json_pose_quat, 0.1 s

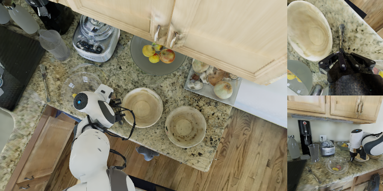R 488 271 28, 18 -25 -95, -53 79 -31, 6. Camera 338 79 1317, 19 5 -98, 30 -95 1
{"arm": {"position": [0.488, 0.271, 0.028], "rotation": [0.047, -0.289, 0.944, -0.149], "gripper": 0.006}}

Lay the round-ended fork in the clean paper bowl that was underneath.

{"arm": {"position": [0.487, 0.249, 0.097], "rotation": [0.019, -0.287, 0.948, -0.138], "gripper": 0.000}}
